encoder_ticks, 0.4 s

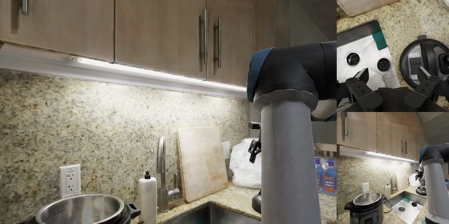R joints -248 -64 74 -110 -74 -48, 456 -580 239, 32 -4 -95, -31 -95 -7, 85. Camera 25 386 436, 72 -69 2, -69 -73 0
-772,1322,2894,800,1210,1503,85

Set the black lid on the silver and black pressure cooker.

-861,1430,2818,748,1242,1373,85
